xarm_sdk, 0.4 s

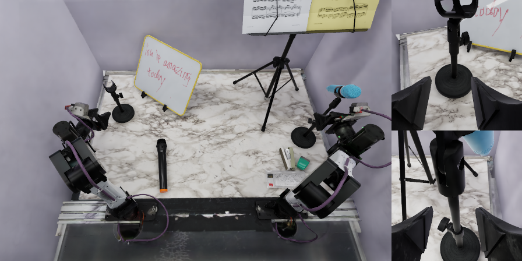R 325 -477 214, 99 13 -5, 13 -99 -5, 59. L 385 445 161, 95 -32 -1, -32 -95 1, 55. Camera -165 35 949, 50 0 -87, -1 -100 -1
right.set_servo_cartesian([324.7, -477.2, 213.8, -135.2, -85.9, -37.4])
right.set_gripper_position(591)
left.set_servo_cartesian([384.8, 444.6, 161.0, 134.3, -88.9, 27.1])
left.set_gripper_position(547)

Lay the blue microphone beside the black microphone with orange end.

right.set_servo_cartesian([329.6, -477.5, 226.5, -154.2, -88.7, -18.7])
right.set_gripper_position(0)
left.set_servo_cartesian([384.9, 444.7, 160.9, 134.3, -88.9, 27.1])
left.set_gripper_position(556)
